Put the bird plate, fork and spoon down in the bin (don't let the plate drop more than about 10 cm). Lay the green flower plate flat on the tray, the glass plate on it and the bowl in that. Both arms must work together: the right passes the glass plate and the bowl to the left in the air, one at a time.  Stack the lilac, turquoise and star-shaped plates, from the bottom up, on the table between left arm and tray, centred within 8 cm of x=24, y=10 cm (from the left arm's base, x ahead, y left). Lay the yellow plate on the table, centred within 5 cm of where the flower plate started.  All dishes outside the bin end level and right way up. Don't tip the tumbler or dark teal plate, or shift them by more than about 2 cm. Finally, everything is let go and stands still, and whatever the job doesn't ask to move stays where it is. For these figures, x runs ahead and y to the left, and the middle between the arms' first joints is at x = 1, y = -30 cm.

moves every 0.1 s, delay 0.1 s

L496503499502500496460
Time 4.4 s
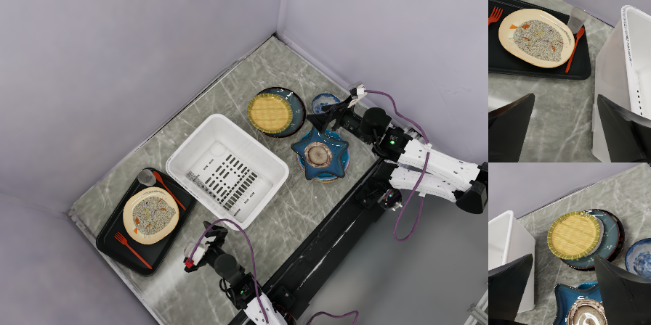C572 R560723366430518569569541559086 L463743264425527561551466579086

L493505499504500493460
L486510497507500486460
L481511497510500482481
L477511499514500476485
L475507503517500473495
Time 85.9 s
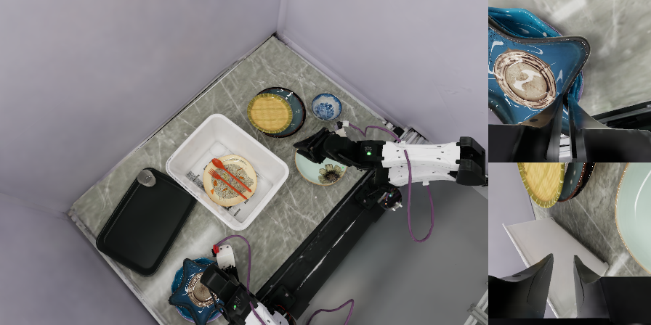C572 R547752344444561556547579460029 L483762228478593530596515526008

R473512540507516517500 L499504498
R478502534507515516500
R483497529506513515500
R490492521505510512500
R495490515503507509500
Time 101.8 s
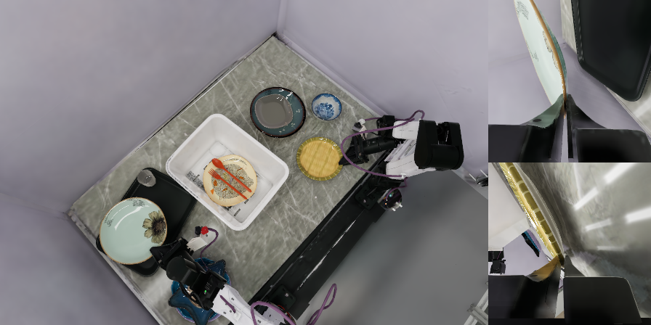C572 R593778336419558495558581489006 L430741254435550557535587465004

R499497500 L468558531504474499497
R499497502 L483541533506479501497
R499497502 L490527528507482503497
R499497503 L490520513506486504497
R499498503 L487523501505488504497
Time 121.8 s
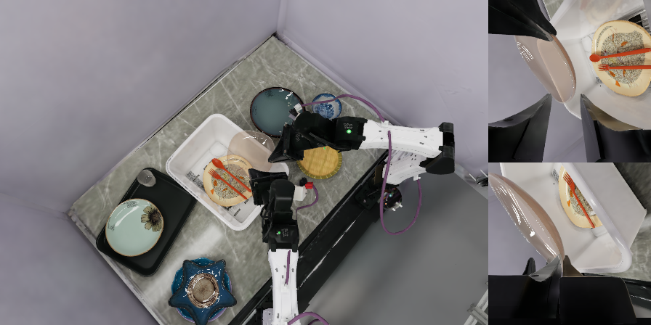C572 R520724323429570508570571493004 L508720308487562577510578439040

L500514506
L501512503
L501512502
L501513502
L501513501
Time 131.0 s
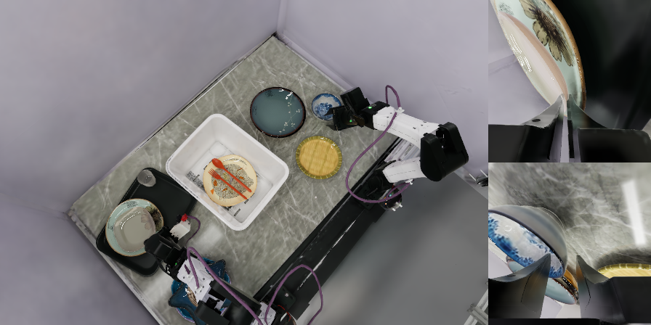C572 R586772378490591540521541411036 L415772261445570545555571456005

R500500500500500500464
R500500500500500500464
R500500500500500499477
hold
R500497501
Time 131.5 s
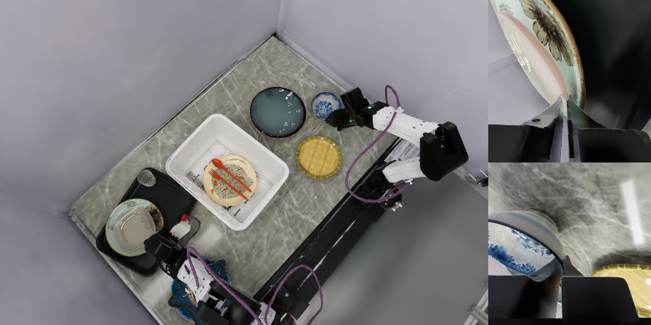C572 R586773378491592539522540411005 L415772261445570545555571456005

R500497502
R499497502
R499497502
R499497502
R500497502
R500497503
R500497503
R500497502
R499497502
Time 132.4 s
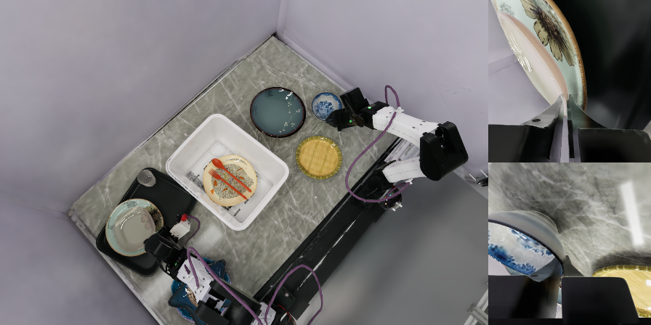C572 R586773378492592539522540411005 L415771261445570545555571456005

R499497502
R499497502
R499497502
R499497501
R499497501
R499497501
R499497501
R499497501
R499497501
R499498501
R499499501
hold
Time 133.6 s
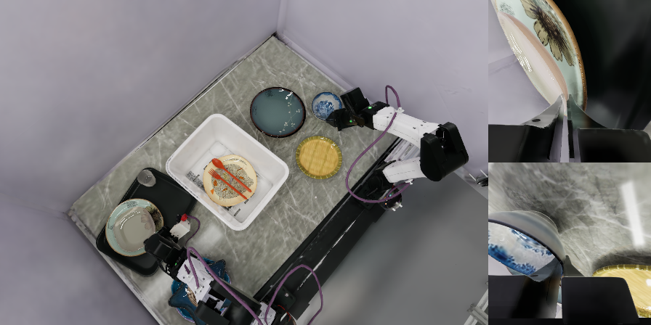C572 R586772378491591540522541411005 L415771261445570545555571456005

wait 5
R500492500 L498497501500500500521
R500483500 L497494503500499500521
R499472500 L498495503500499500519
R499465500500499501496 L501500500
R496453492499495500496 L510501494498499497500
R493444483497491499496 L515496490498499497500
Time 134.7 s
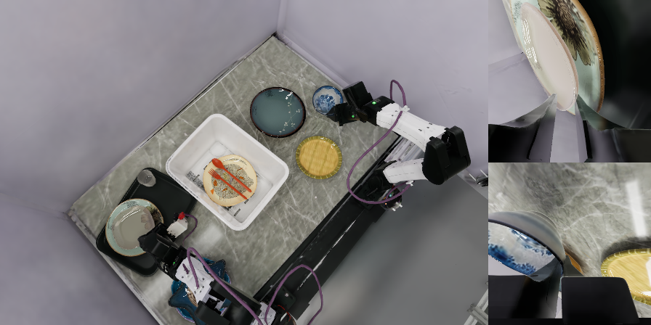C572 R585762380490590542521544413005 L413768263443568546553573457025

R485440467496484498496 L520491485498499497500
R479442453495477497496 L525484482498499498500
R475459438492471496496 L534473479498502497500
R474472431491468494496 L540467477497504496500
R473481429491466494496 L553461478494510493500
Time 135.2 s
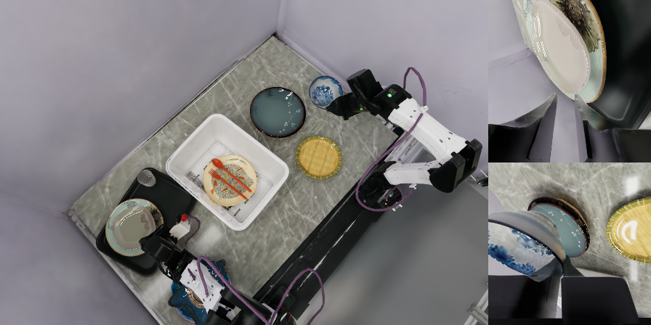C572 R576737372480588543538547420005 L417760260442566547551575458026

R471482431492466494496 L563460481492516490500
R470478434493466495496 L572464487490520487500
R470475437494466495496 L577469492488523485500
R469480439494466495496 L579471501487525484500
R469488440494466493496 L583474506486526484500
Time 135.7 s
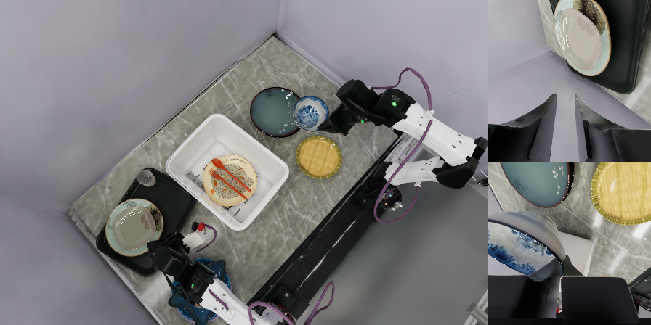C572 R562723348467590530568544442005 L433734257450567555542574448026

R469496439495466492496 L588479510485526484500
R468498439495466492496 L590483510484526485500
R469501442496467493496 L590486511483524486500
R471502446496468494496 L588487510482523487500
R476505454497472494496 L585489510482521488500
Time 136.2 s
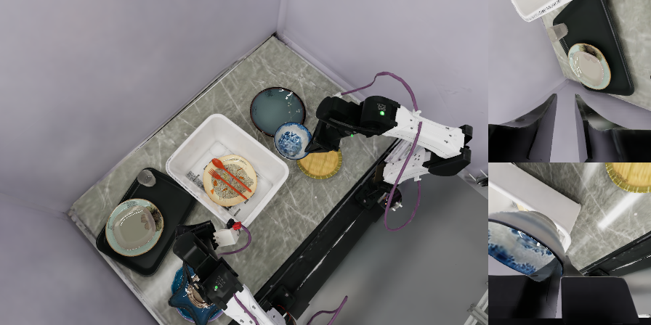C572 R548717326462592513588540474005 L460715268473574561525567430026

R480506459497475495496 L581490508481519490500
R485507468498480495496 L577495508479517492500
R489507474498484495496 L574500509478515492500
R493507483498489496496 L572505510477514494500
R497508489497492496496 L569507510477514496500
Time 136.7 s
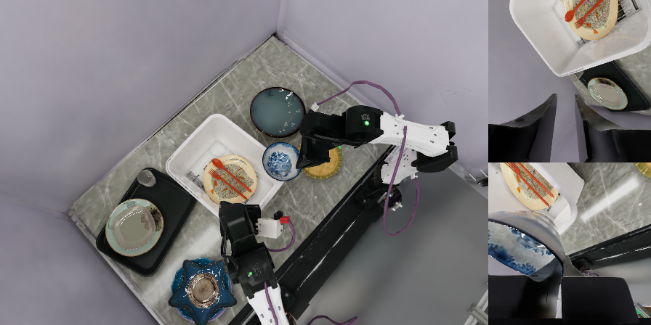C572 R541716314462593505593538496005 L491701282496580559501559419026

R500508492497495496496 L565512510478513498500
R500508493497496496496 L559517510479512499500
R499508494497496497496 L548523507481509500500
R498508494497496497496 L540525505482508501500
R498508494497497497496 L528525500484505502500
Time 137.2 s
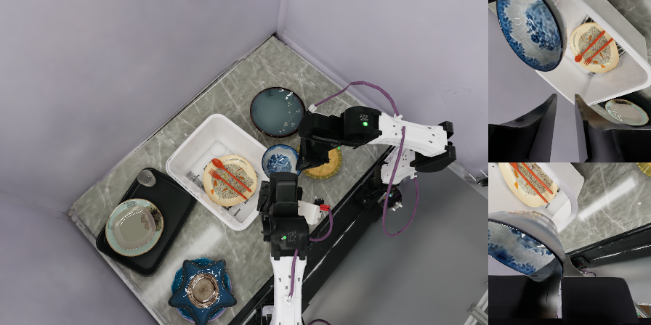C572 R541716313463593503593537499005 L517699294510587548481549415026

R499506496498498498496 L521522497486504502500
R500503497 L510519492488501502500
R501501498 L503516488490499502500
L499515486491498502500
L498514486491497501500
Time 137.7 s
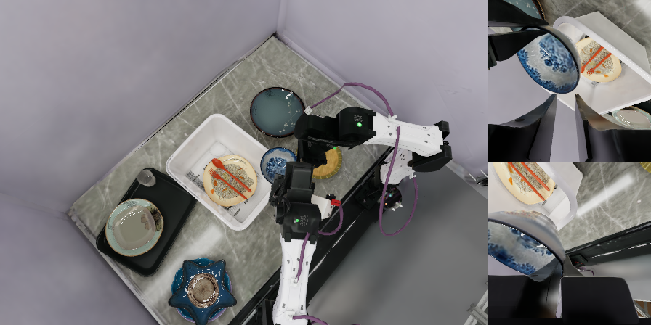C572 R540718312465594500594535501005 L524701298512589543475545414026

L498515486491498501500
L499515486491498501500
L499514487491498501500
L499512489493498501500
L499509493495499501500
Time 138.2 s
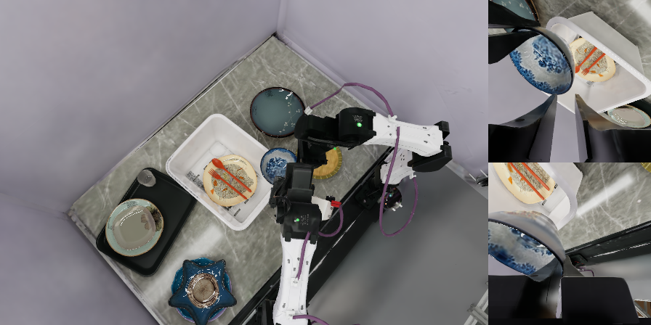C572 R540718312465594500594535501005 L524703296511591539476541412026

L499506497497499501500
hold
hold
R500498500 L501499502
R500498500 L501499502
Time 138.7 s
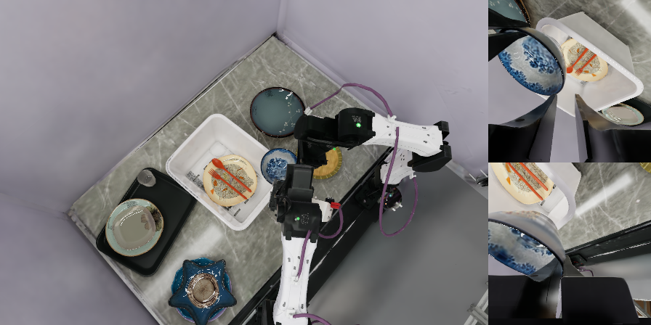C572 R540719312466594500594534501005 L524705294509593535477537410026

R500498500 L501499502
R500498500 L500499502
R500498500 L500499502
R500498500 L500498502
R500498500 L500498502
L500498501
L500498501
L500498501
L500498501
L500498501
L500498501
L500502505501501500515
L500506508502501501515
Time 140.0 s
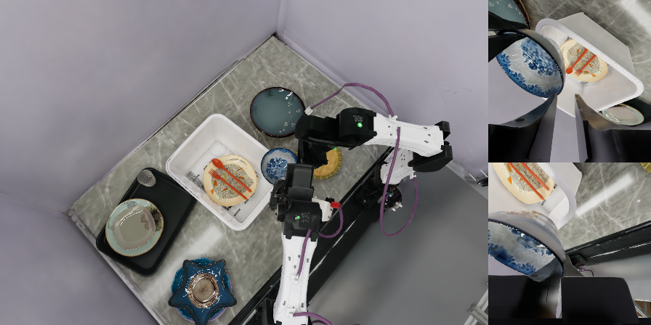C572 R540718312465594500594535501005 L524705294509593535477536410028

L500511510501501501511
L500517511
L500519510500501502500
L500520511
L501519510
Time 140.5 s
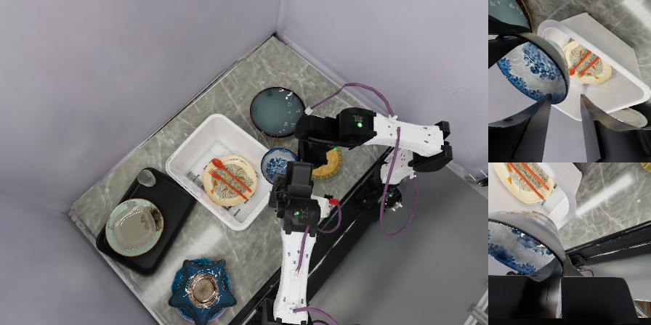C572 R540718312465594500594535501005 L524709297509593536477537410040

L501515509
L501509506
L501506503
L501504501
L501504499
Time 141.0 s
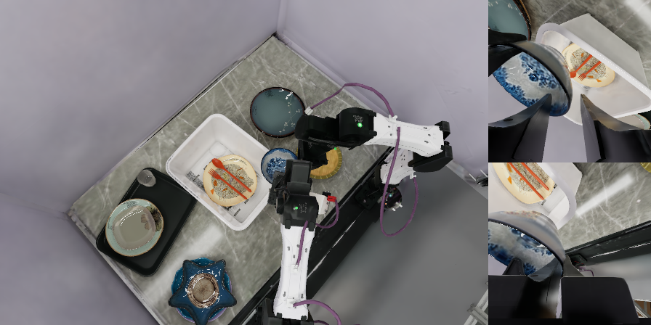C572 R540718312465594500594535501005 L524713300508593537477538410040

L500504498
L500504498
L500503498
hold
hold
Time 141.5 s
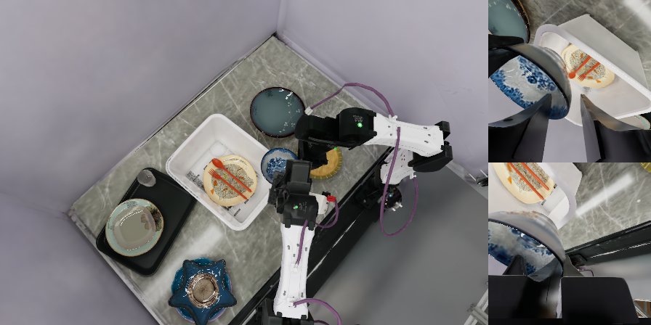C572 R540718312465594500594535501005 L524714300508593536476537410040

L500498499
L500498499
L500498499
L500498499
L500497499
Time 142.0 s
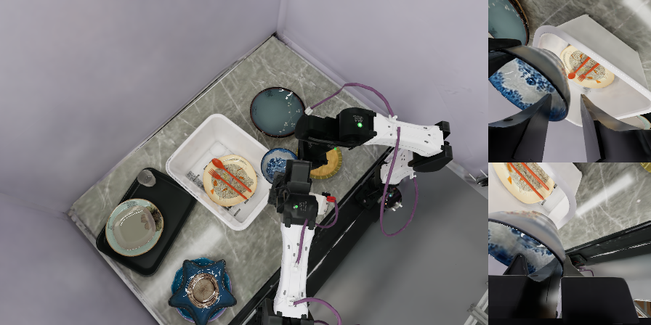C572 R540718312465594500594535501005 L524715300508593536476536410040

L500497499
L500497499
hold
hold
hold
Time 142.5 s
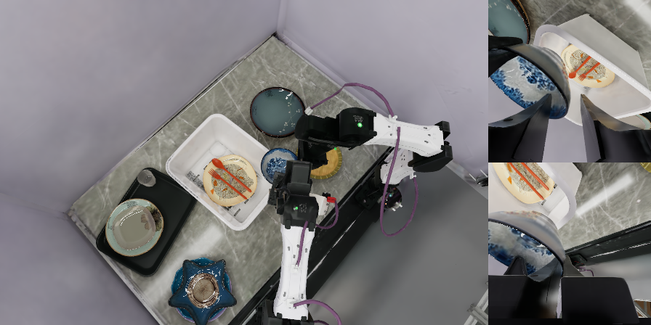C572 R540718312465594500594535501005 L524714300508593536475537411040

L500500500500500500460
L500500500500499500460
L500500500500499500474
L501499502501500499494
L501499502501500500494
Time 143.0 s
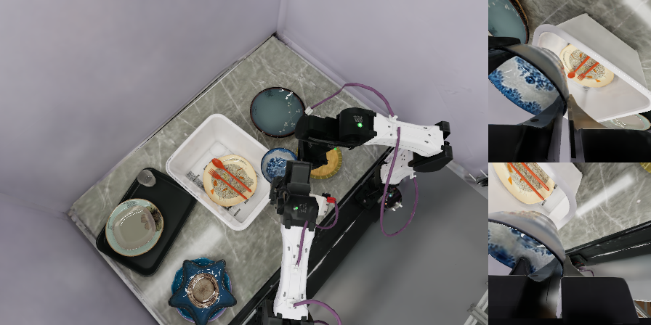C572 R540718312465594501594535501005 L524714299508593536475537410007

L501499502501500500494
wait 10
R500500500500500500536
R500500500500500500536
R500500500500500500530
hold
R505494501 L498502497
R508487501 L498501497
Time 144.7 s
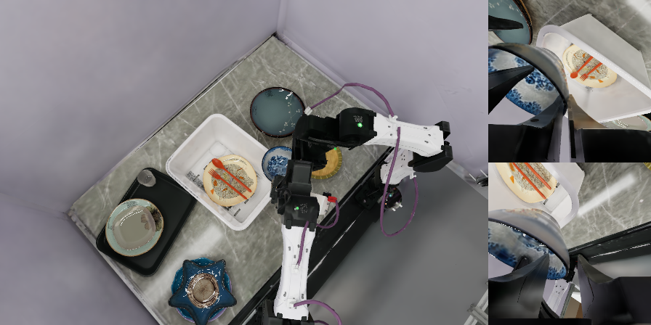C572 R540718312464593500593536501040 L525714300508592538475538411007

R512479500 L498502497
R515475499 L498501497
R522473495501502504500 L488503493498498500494
R526471492501504509500 L478504489498496500494
R528477503505506515500 L460505482497492500494
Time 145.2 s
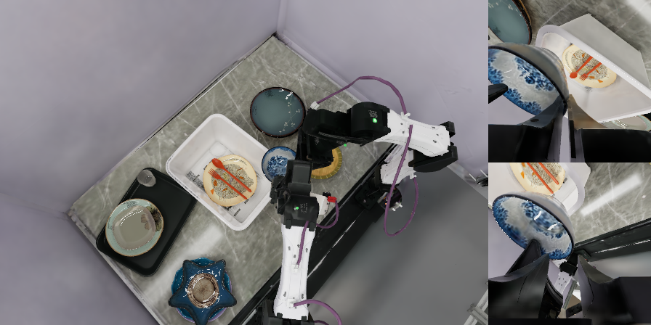C572 R542709311459591500591541501040 L523715300508593537476537410007

R526480517508509520500 L448502478498490500494
R525500542513510517500 L437497475500487499494
R523516559515509513500 L430496473500486499494
R523528571518508507500 L427495473499485499494
R523532571520504504500 L427496473499485499494
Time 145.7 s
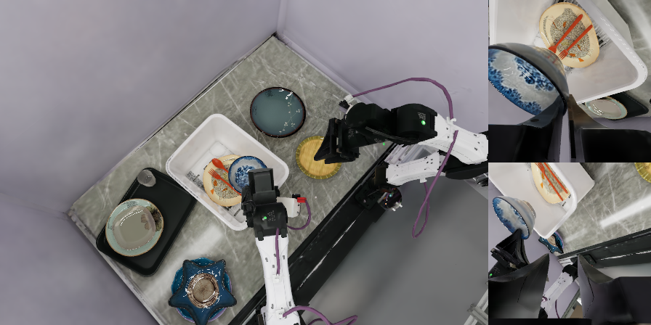C572 R556705320442581513581558496040 L499715292499593536496536407007

R522528562519500503500 L428499474498485498494
R522525556518498502500 L429499476499486498494
R518521547516496501500 L428502479500486498494
R515518541515496501500 L428510482500486497494
R509515531513495500500 L428519483499486496494
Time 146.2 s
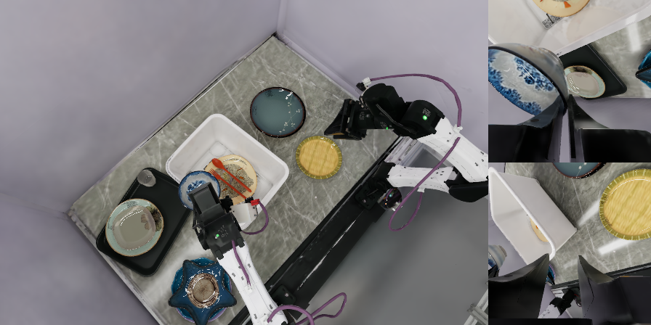C572 R568716343443576532580560499040 L468714279489593535522536409007

R506512524510495500500 L427522485500486497495
R502507516508495500500 L426525488501486498495
R499504510505496500500 L425526490502486499495
R498504506503497500500 L425529491503486500495
R498504504502498499500 L424532491503486500495
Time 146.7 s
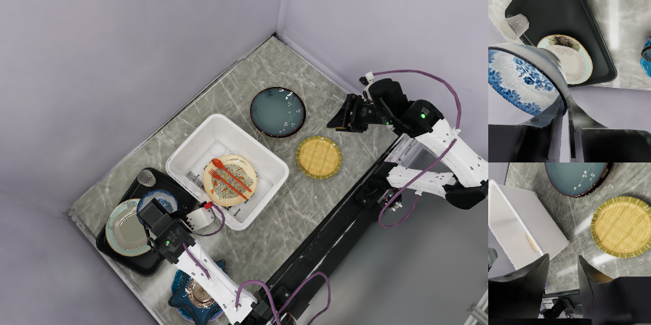C572 R571718350442572537579560506040 L439724269485595528545532417007

R499504504 L428539491503486500495
R499505504 L429544492503486500495
R499505504 L444553495503489500495
R500504503 L455557498503491501495
R500503503 L473551501503495501495
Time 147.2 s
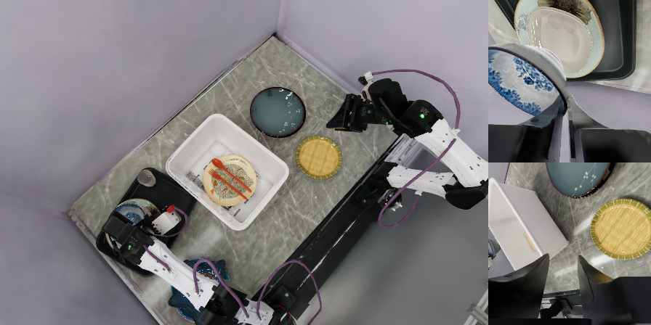C572 R570719350441572538579560509040 L414742263481595524560531426007

R500502502 L485546503502497501495
R500502501 L490541505
R499502501 L491538504
L492535504
L493534503
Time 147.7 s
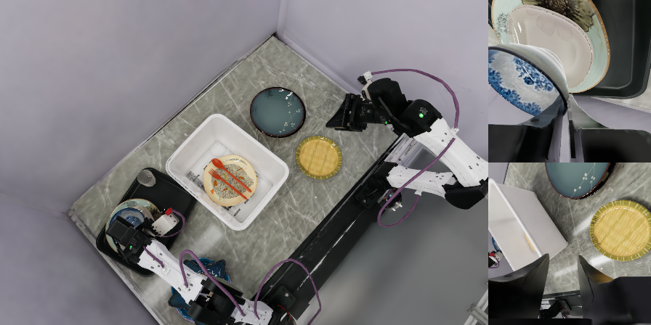C572 R570719351442572538580560509040 L411757262479595524562532428007

L494525503
L495517502
L496511502
L497510501
L499511500
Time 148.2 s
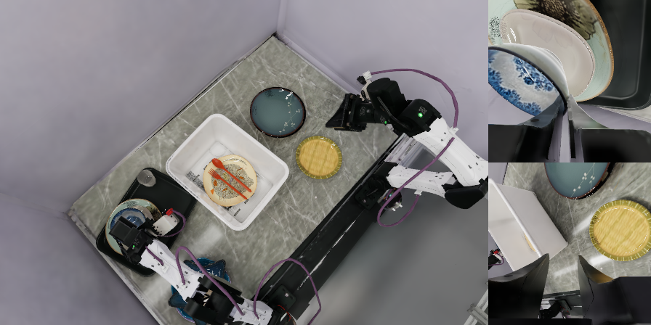C572 R570720351442572537580560509040 L410761263478594526561534428007

L499511499
L500511499
L500509499
L500505499
hold
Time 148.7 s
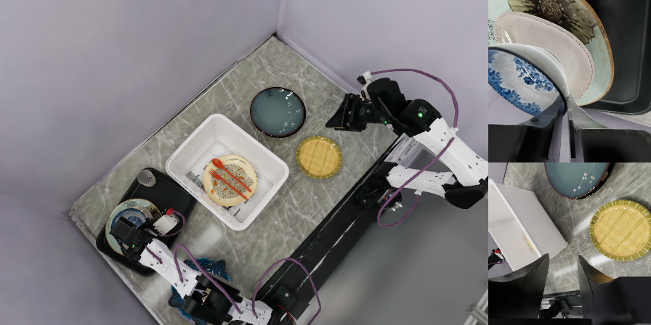C572 R570720351442572537580560509040 L409764263479594525562533429007

hold
hold
L500499500500500500531
L500497502500500500531
L501497502500500500526
L502498501
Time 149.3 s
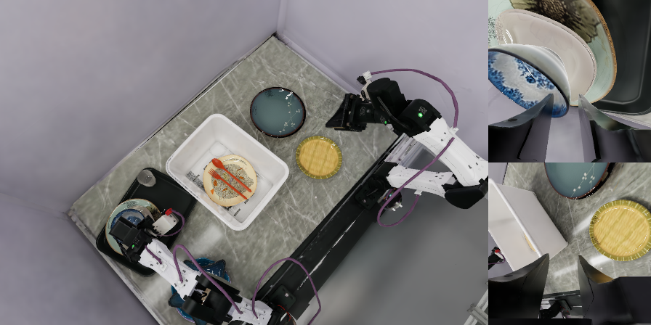C572 R570720351442572537580560509040 L409764263478594525562534429036

L504491499
L506485497
L508477495
L510469492
L516454487500500501500
L521440483502500503500
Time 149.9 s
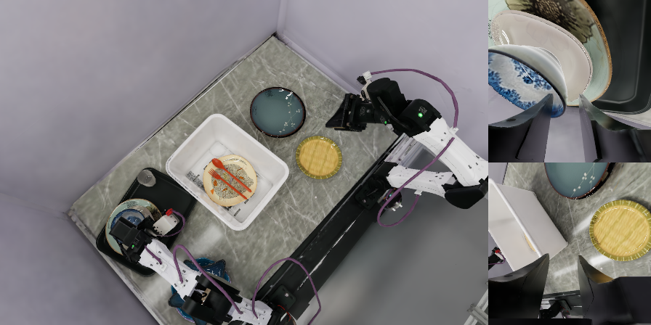C572 R570720351442572537580560509040 L410763262480595524563532429037

L531425478507500507500
L541421473510501510500
L548431472512502510500
L545438477514502511500
L536450485514503510500
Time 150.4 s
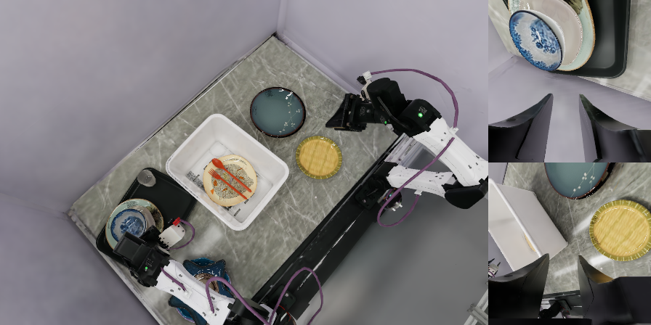C572 R570720351442572537580560509040 L421739253469589532560545434037

L530459489513503509500
L523469494511503507500
L519476496509503505500
L513485499506503503500
L508491501504503502500
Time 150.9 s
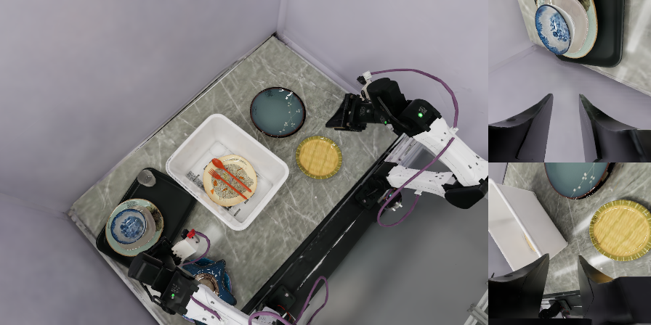C572 R570720351442572537580560509040 L430726247460581544555559441036

L506495502502503501500
L505497502
L505496502
L505496502
L505496501
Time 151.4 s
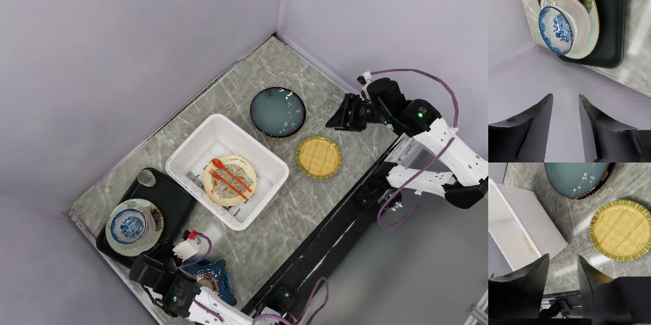C572 R570720351442572537580560509040 L431725248460580546554561441036

L504496501
L502497501
hold
hold
L500502500
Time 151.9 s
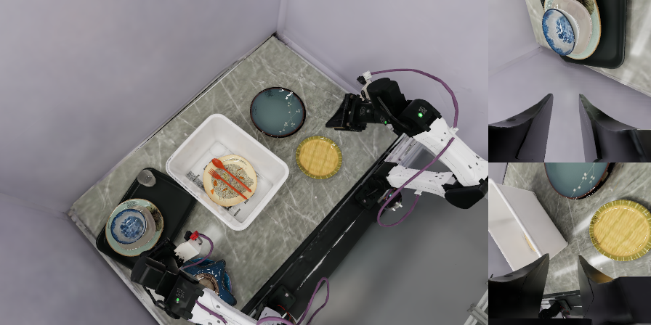C572 R570720351442572537580560509040 L432724248460578547552562441036

L500502500
L500502500
hold
hold
hold
hold
L500502500
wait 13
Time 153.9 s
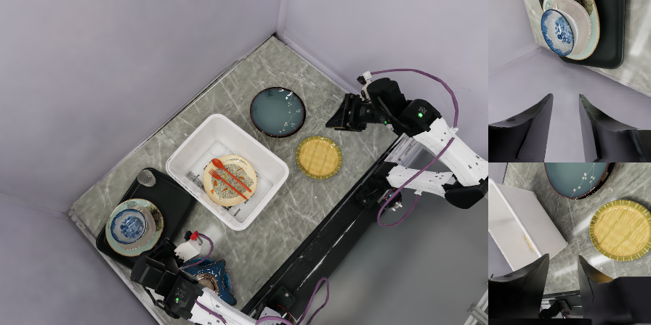C572 R570720351442572537580560509040 L432724248460579547552561441036

hold
hold
hold
hold
hold
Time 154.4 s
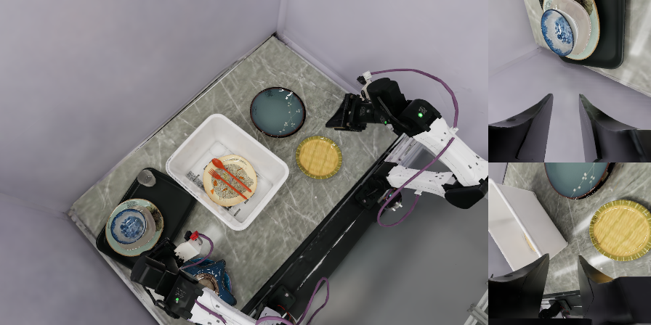C572 R570720351442572537580560509040 L432724248460579547552561441036

done
